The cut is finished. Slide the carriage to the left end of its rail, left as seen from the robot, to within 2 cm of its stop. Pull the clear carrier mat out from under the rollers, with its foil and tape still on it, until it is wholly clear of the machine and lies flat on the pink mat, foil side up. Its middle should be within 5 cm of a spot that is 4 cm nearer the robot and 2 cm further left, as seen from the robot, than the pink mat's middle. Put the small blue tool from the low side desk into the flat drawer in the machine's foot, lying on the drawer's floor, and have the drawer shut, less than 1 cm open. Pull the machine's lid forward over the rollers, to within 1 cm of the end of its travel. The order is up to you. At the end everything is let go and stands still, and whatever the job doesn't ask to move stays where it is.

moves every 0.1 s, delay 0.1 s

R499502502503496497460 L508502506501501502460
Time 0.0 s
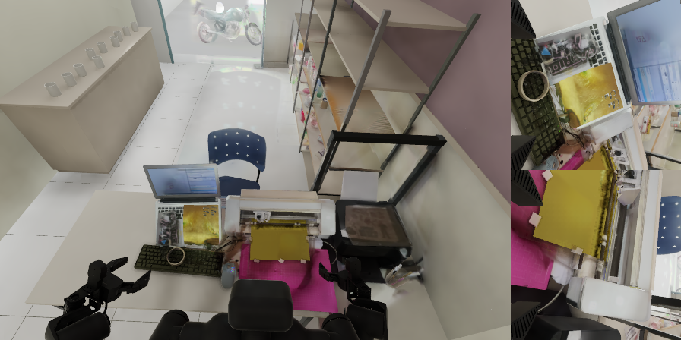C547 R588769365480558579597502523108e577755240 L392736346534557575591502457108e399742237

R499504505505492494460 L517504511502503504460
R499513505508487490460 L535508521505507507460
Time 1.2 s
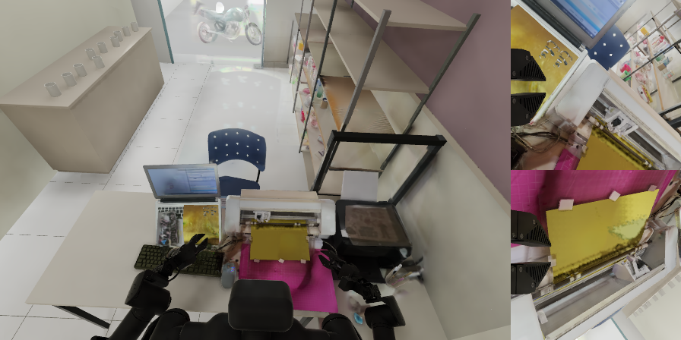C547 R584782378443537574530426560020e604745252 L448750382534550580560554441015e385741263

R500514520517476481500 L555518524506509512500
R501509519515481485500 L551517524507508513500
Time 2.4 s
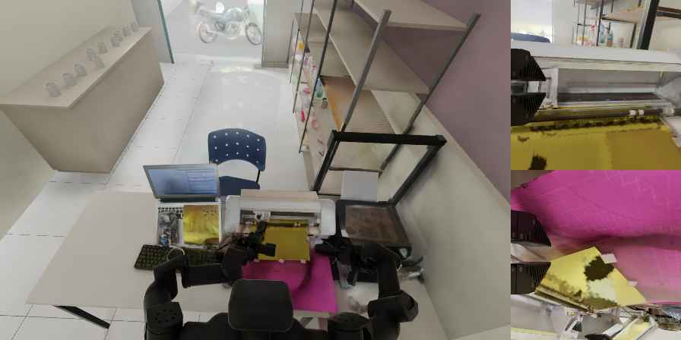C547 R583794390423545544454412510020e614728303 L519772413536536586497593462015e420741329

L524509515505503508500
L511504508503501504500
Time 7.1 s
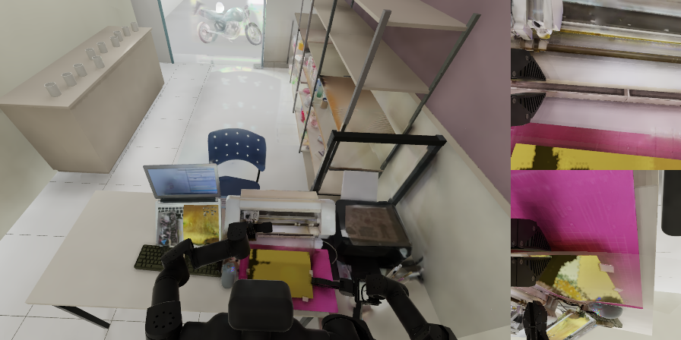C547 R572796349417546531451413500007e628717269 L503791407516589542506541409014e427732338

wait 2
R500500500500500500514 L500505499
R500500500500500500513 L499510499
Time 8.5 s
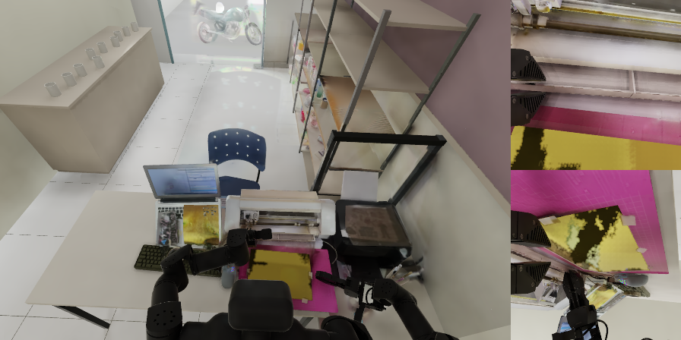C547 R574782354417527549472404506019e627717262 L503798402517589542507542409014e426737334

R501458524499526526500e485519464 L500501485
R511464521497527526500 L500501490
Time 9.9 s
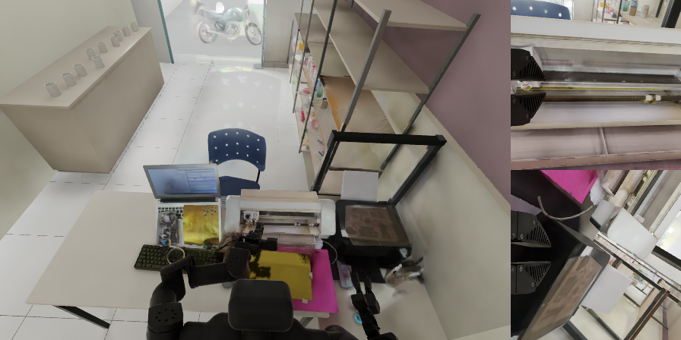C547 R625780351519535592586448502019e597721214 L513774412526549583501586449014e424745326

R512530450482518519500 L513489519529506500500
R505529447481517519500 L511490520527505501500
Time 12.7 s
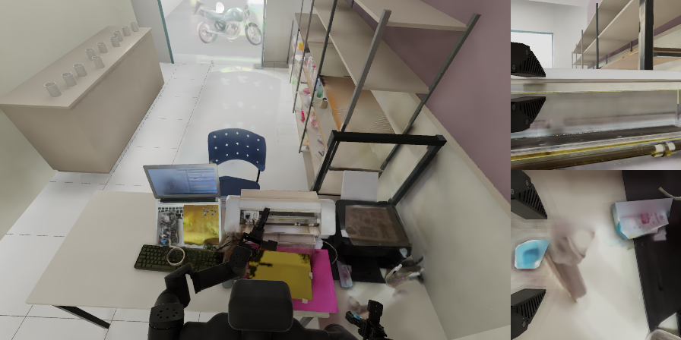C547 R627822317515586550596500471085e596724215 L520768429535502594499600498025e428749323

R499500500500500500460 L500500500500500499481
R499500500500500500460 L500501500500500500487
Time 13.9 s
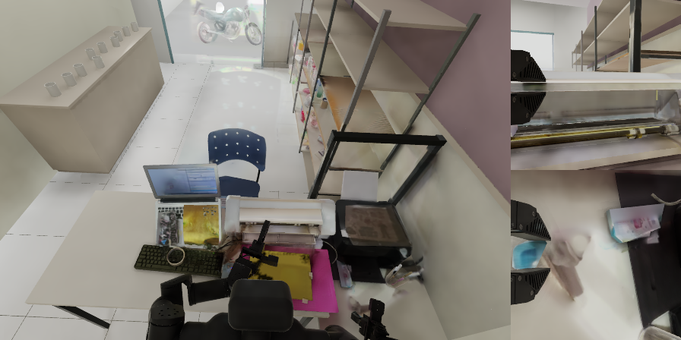C547 R625814317515586549596500471035e596722214 L519768411535503594500600497012e423753316

R479470536502496499490 L501499490
R468470551503495499490e511530531 L501499494
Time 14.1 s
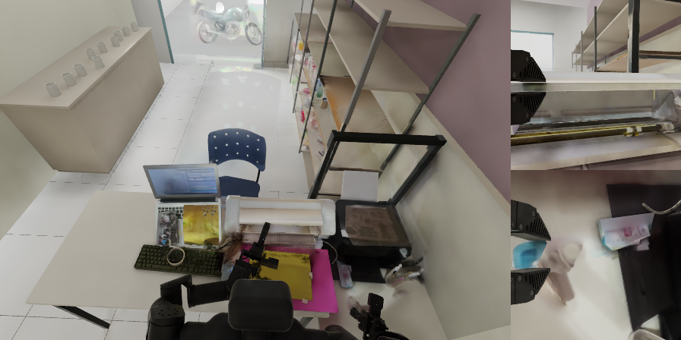C547 R622809321514587548596500473035e597723215 L519768408535503594500600497012e422754315

R462468558503494499490e512540544 L501499497
R456468566504493500490
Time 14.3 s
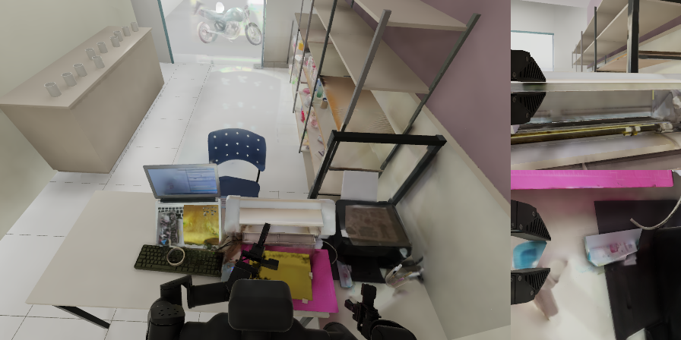C547 R616804330513587548597499475035e600729222 L519768407535503594500600497012e422754315

R457471567504493500490
R456477566504493500490
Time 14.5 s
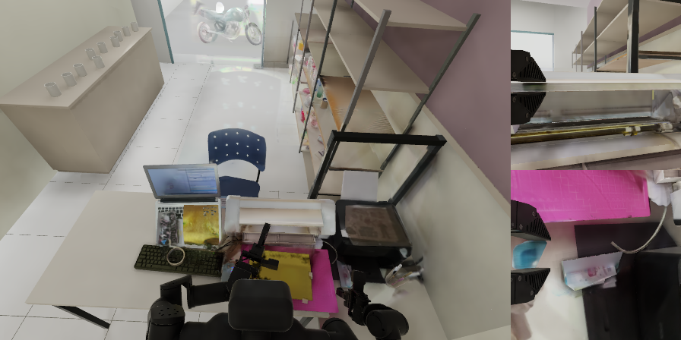C547 R607799342511586549598499480035e603736233 L519768407535503594500600497012e422754315

R456481565503494500490
R453486564502494501490
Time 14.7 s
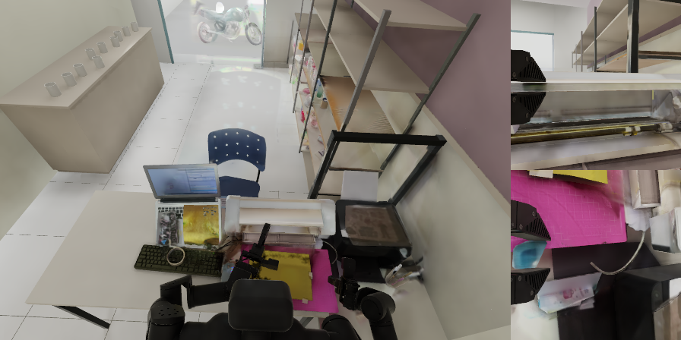C547 R599795354509586550599499484035e606742247 L519768407535503594500600497012e422754315

R453487565503493501490
R453487564503493500490
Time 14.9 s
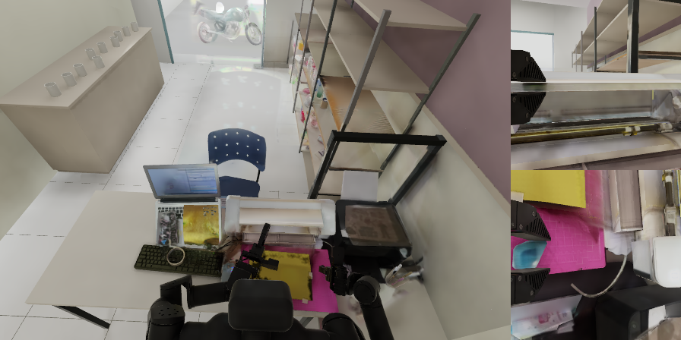C547 R590794366507586551599499488035e607745261 L519768407535503594500600497012e422754315

R454486563502494500490
R456486560502495501490
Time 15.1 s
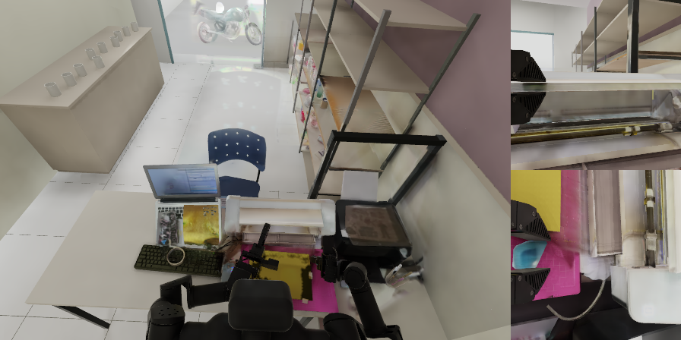C547 R581793378505585552600499492035e605747275 L519768407535503594500600497012e422754315

R458487557502495501490
R470489542502496500490
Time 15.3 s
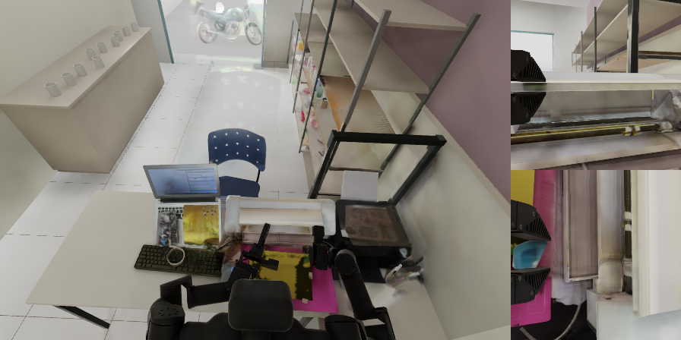C547 R573791389503585552600499496035e602748288 L519768407535503594500600497012e422754314

R480490530502498500490e493493529
R491494515e500494514
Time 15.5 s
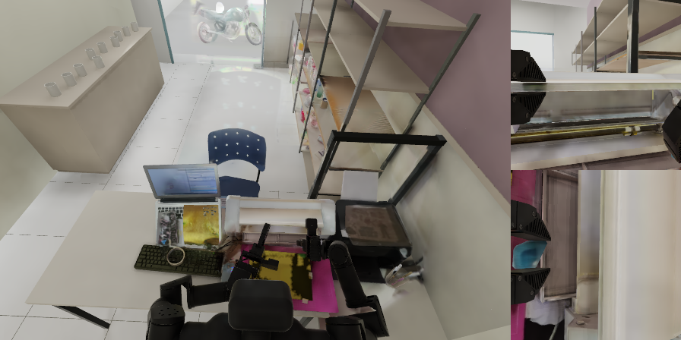C547 R567790397501585553600499499035e598747296 L519768407535503594500600497012e422754314

R498495506
R501497503
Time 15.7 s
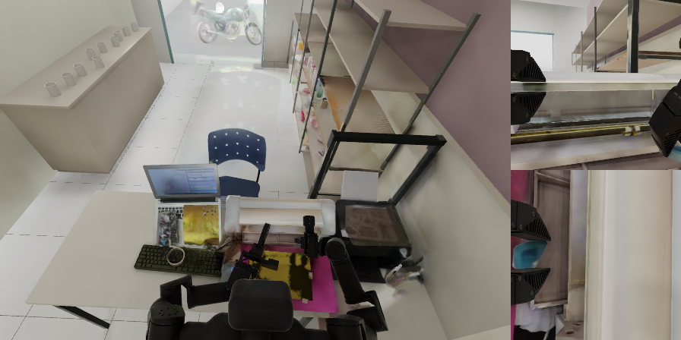C547 R566789399501585553600499499035e598746298 L519768407535503594500600497012e422754314

R501497503
R501497502
R501497502
R501497502
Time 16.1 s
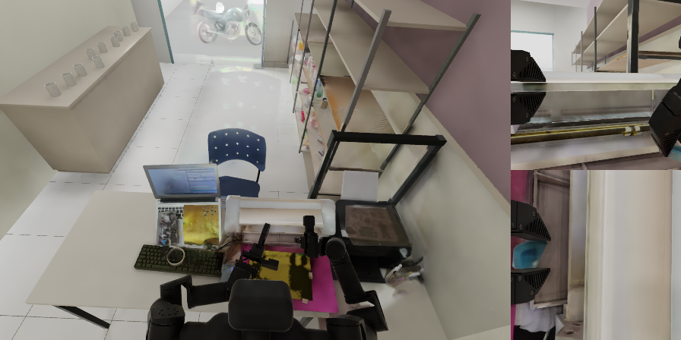C547 R566789399501585553600499499035e598746298 L519768407535503594500600497012e422754314

R501498502
R501498501
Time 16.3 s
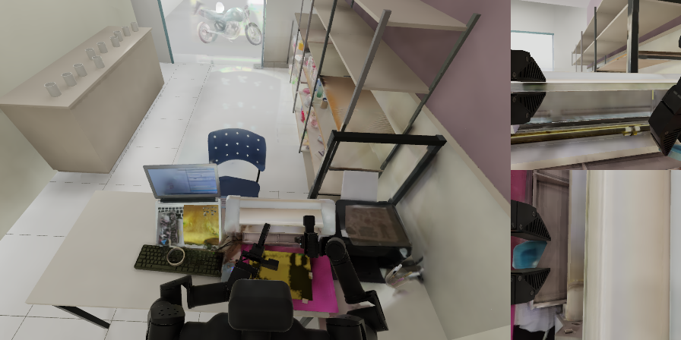C547 R566789399501585553600499499035e598746298 L519768407535503594500600497012e422754314

hold
hold
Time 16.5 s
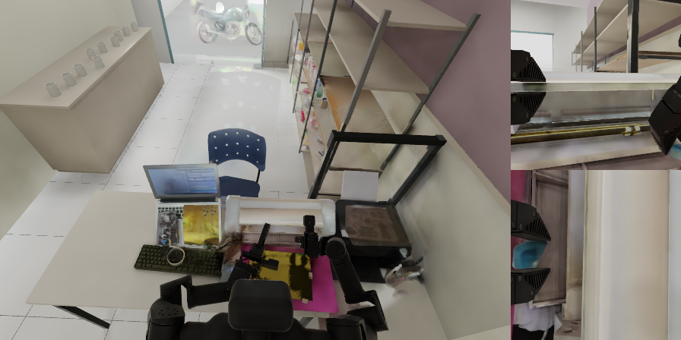C547 R566788399501585553600499499035e599746298 L519768407535503594500600497012e422754314

hold
hold
R500505508 L500500500501500500514
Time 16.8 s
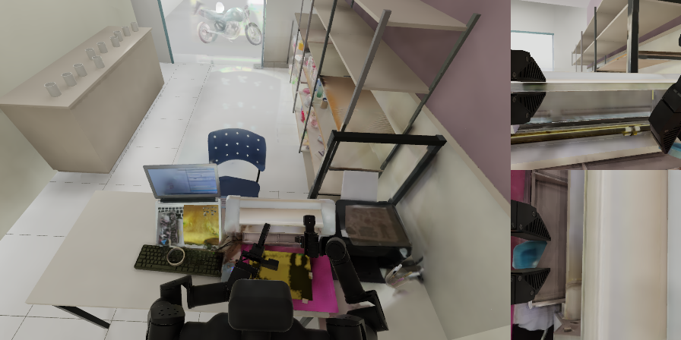C547 R566788400501584554600499499035e599746299 L519768407535503594500600497012e422754314

R500509516 L500500500501500500514
R499513518 L499501501500500500511
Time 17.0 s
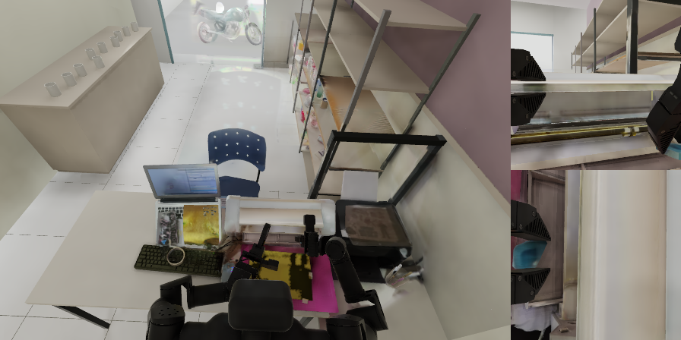C547 R566789402501584554600499499035e598746300 L520767407535501594500600499018e422754314

R498514517 L497504502
R498516509 L492505495
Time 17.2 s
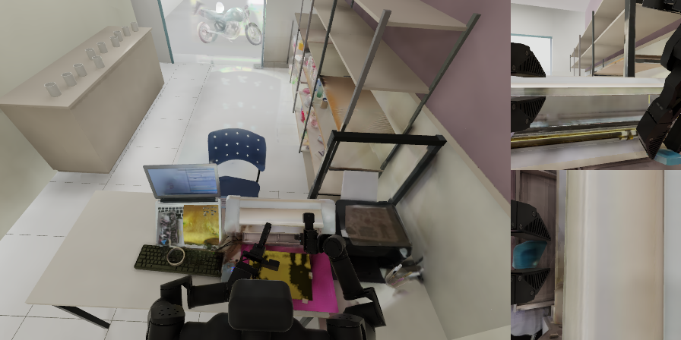C547 R566792406501584554600499498035e597745302 L521766407536501593501600499025e422754314

R498516502 L490504487
R498515499 L488503473
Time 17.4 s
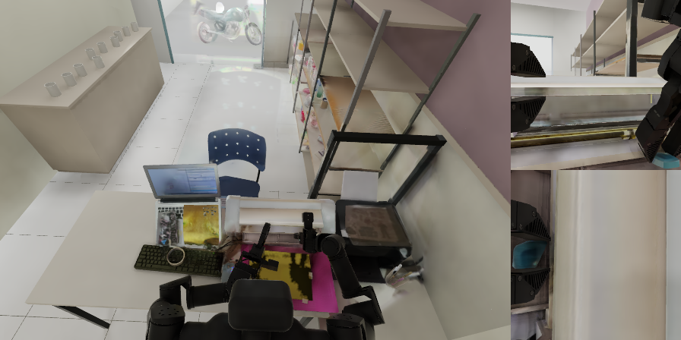C547 R566794407501584554600500498035e597745303 L519766406535501594501600499025e421754314

R499515498 L486502465
R499510498 L488503469
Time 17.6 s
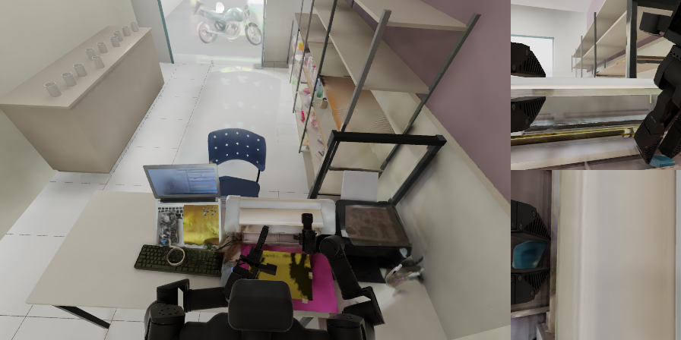C547 R566797408501584554600500499035e596745302 L516766400535500594500600499025e418754311

R500507497 L492503477
R500507497 L495503488
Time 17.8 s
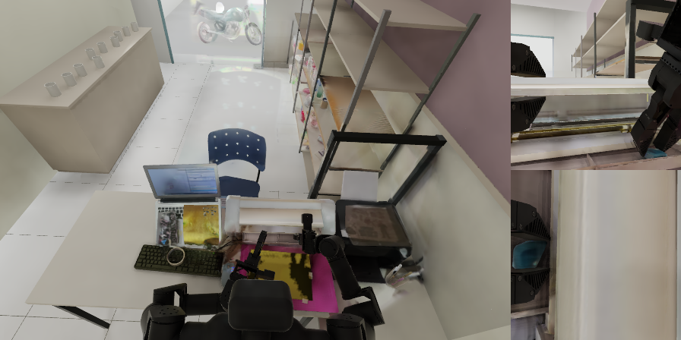C547 R566797408501584555600500499035e597745302 L514766394535501594500600499025e415755309

R500507497 L498505496
R500507497 L498503500
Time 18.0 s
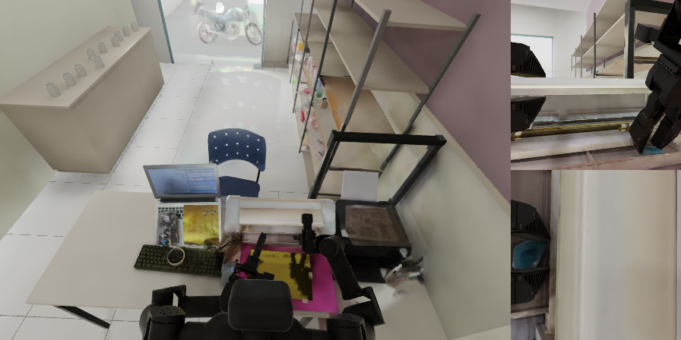C547 R566797408501584555600500499035e597745302 L514766392536501593501600499025e414755308

R500507497 L498503500
R500507497 L498503500
R500507497 L498503500
R500507497 L498503500
R500507497 L498502500
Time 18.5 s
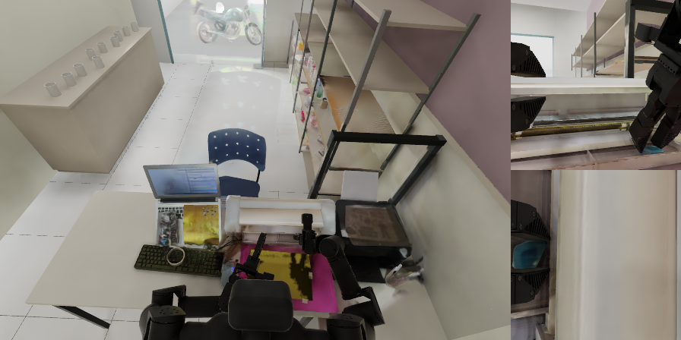C547 R566797408501584555600500499035e597745302 L513766392535501594500600498025e414755308

R500507497
R500507497
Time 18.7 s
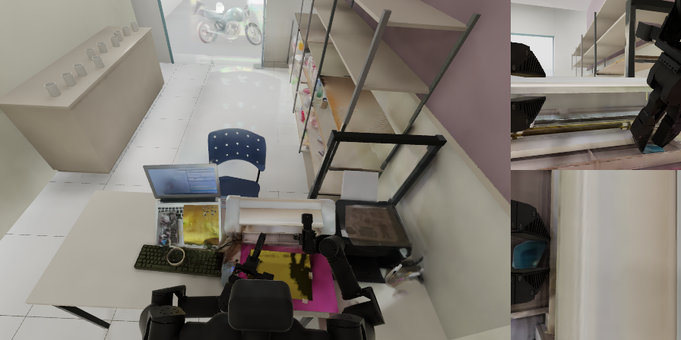C547 R566797408501584555600500499035e597745302 L513766392535501594500600498025e414755308

R500507497
R500507497
R500507497
R500503496
R500499495
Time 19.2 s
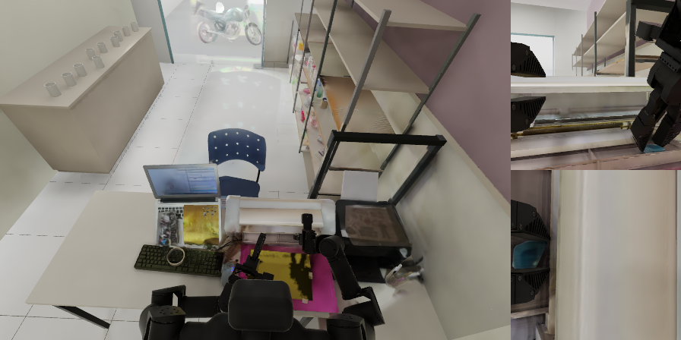C547 R566797408501584554600500499035e597745302 L513766392535502594500600498025e414755308

R499501496
R499504499
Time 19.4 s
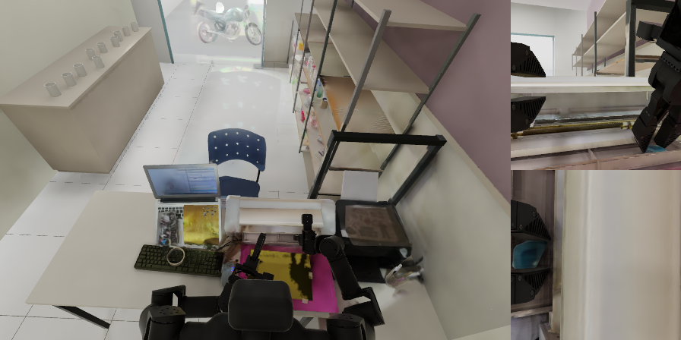C547 R566797407501584554600499498035e597746302 L513766392535502594500600498025e414755308

R499507499
R499508498
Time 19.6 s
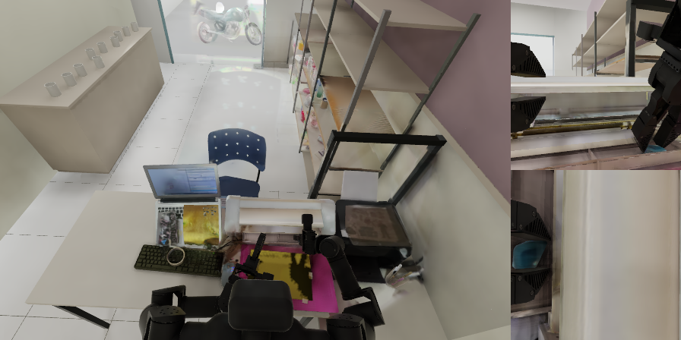C547 R566797407501584554600500498035e597746302 L513766392535502594500600498025e414755308

R500506498
R500504498
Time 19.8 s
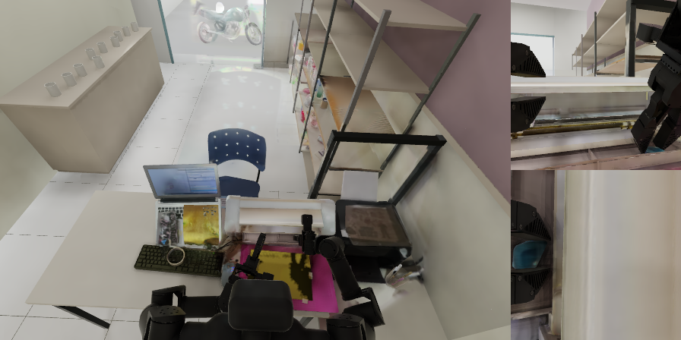C547 R566798407501584554600500499035e597746301 L513766392535502594500600498025e414755308

R500503499
R500503499
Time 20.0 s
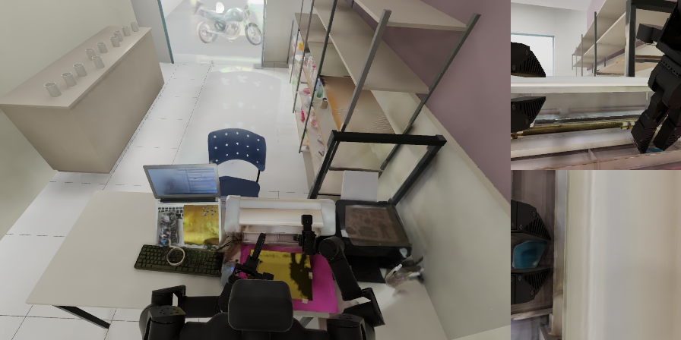C547 R566798407501584554600500499035e597746301 L513766392535502594500600498025e414755308

R500502499
hold
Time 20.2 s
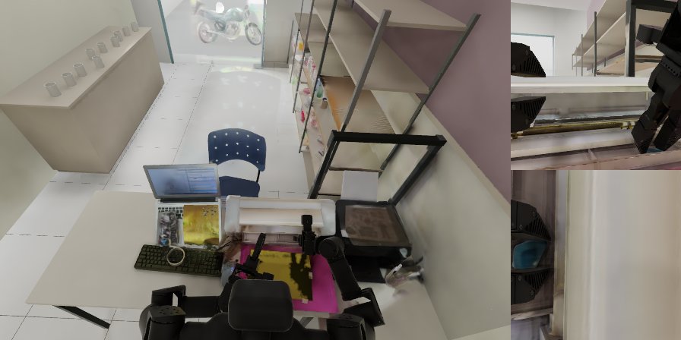C547 R566799407501584554600499499035e597746301 L513766392535502594500600498025e414755308

hold
R500501499500499500516
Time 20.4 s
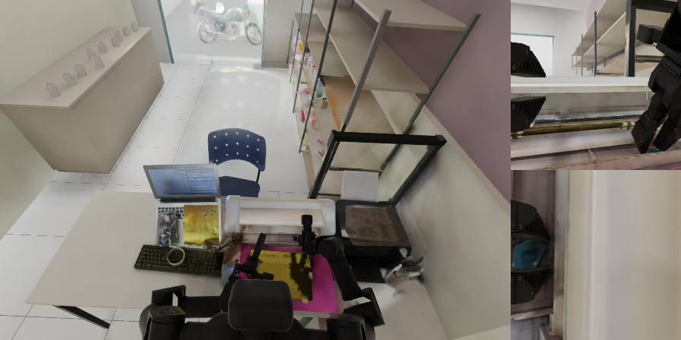C547 R566799407501584554600499499035e597746301 L513766392535502594500600498025e414755308

R500501499500499500516
R500500499500500500514
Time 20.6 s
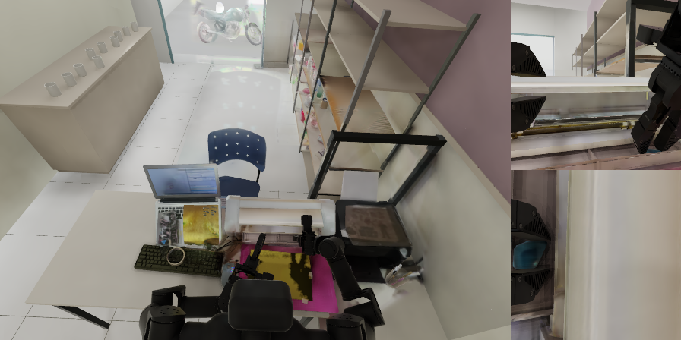C547 R566799407501584554600500499040e597746301 L513766392535502594500600498025e414755308

R499499500500500500506
R498491500
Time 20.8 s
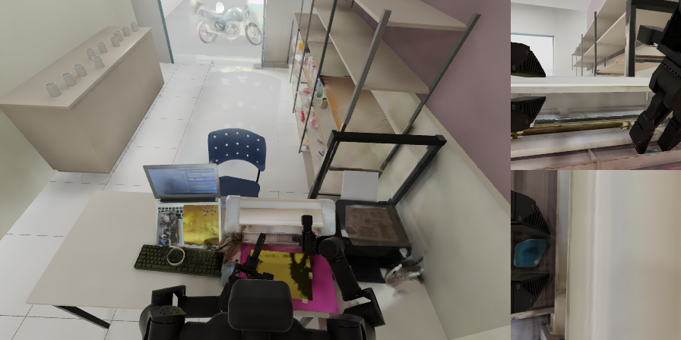C547 R566799406501584554600499499049e597746301 L513766392535502594500600498025e414755308

R499482499
R500478498504500500500
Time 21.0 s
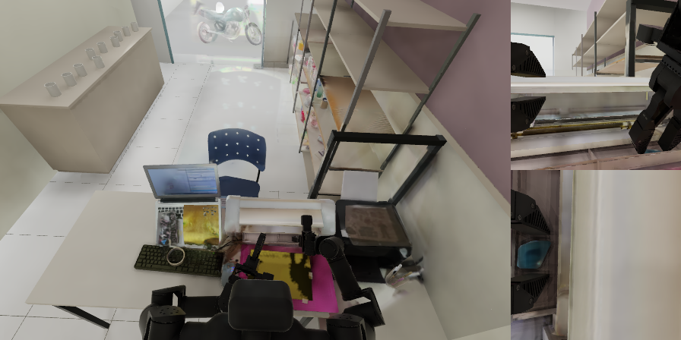C547 R566798405501585553600499499050e597746301 L513766392535502594500600498025e414755308

R500481494506500500500
R502492481511500500500
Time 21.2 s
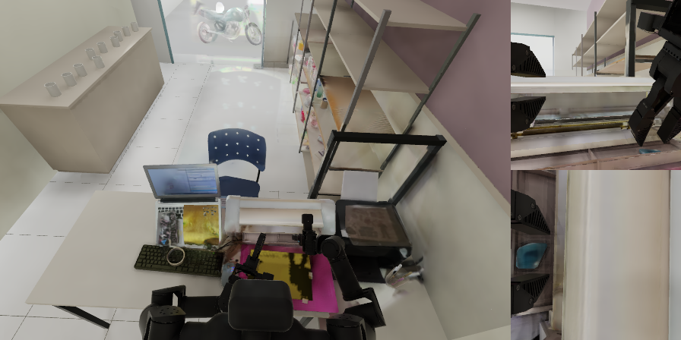C547 R566793405501583556600499499050e598746299 L513766392535502594500600498025e414755308

R502498474516500501500
R501513473510500500500
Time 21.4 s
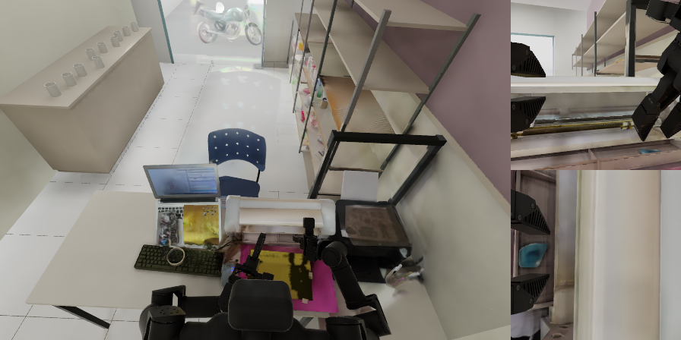C547 R566790403501576564600500499050e600747292 L513766392535502594500600498025e414755308

R500521480505500500500
R500518494
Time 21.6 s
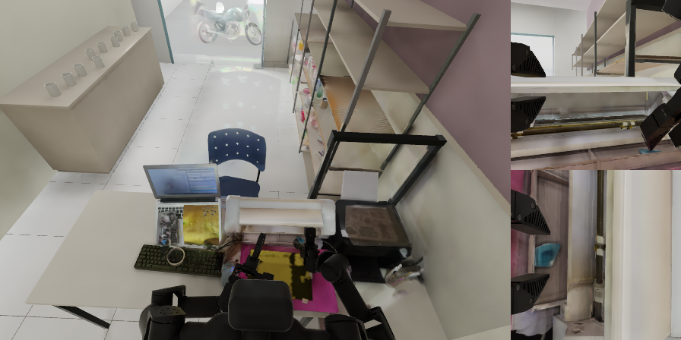C547 R566793398501572569600500499050e603748282 L513766392535502594500600498025e414755308

R500517500
R501509510
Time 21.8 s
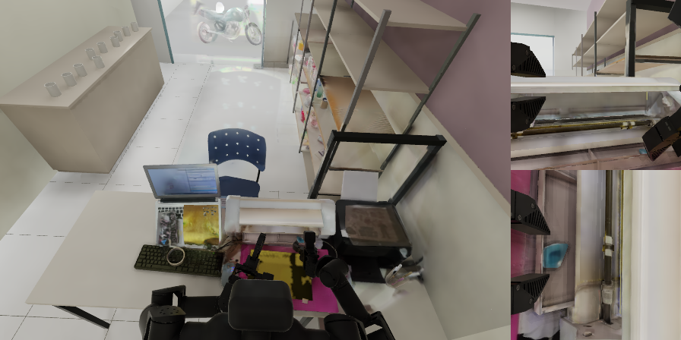C547 R566797397501571570600500499050e603749280 L513766392535502594500600498025e414755308

R500502515
R499499517
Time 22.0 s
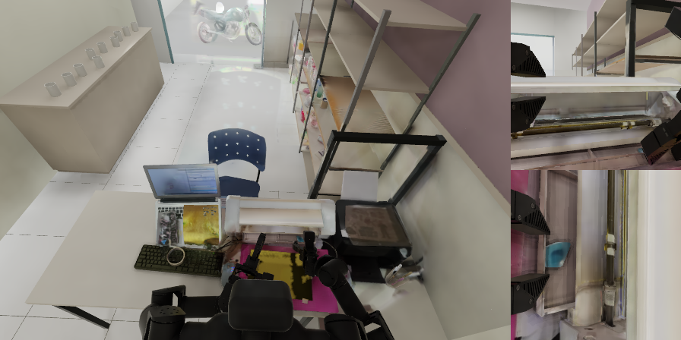C547 R566798399501571570600500499050e602749281 L513766392535502594500600498025e414755308

R499499517
R500499515
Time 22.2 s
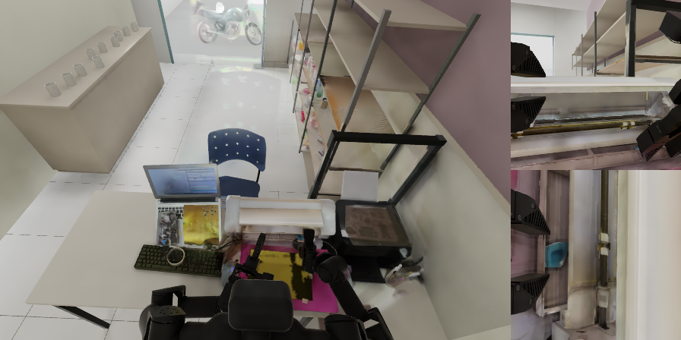C547 R566798402501571570600500499050e601749284 L513766392535502594500600498025e414755308

R500499512
R500499510e492503508
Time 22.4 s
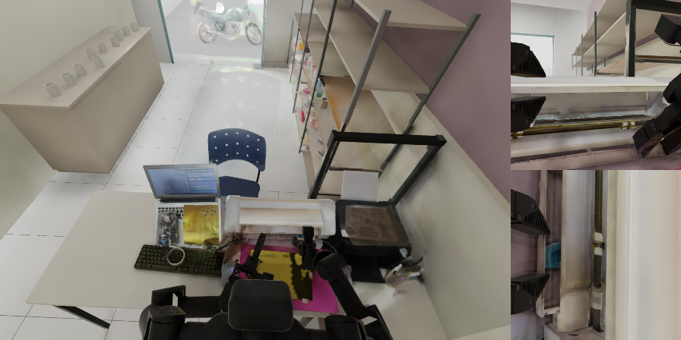C547 R566798405501571570600500499050e600749286 L513766392535502594500600498025e414755308

R500499509e492503507
R500493501
